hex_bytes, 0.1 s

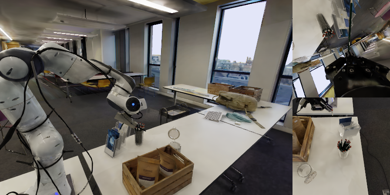R -103 354 944, -13 41 90, -89 -45 8, 5. Camera 720, 1 27 96, 100 -2 0

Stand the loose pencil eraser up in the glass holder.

7667C288872B7A6722FFF
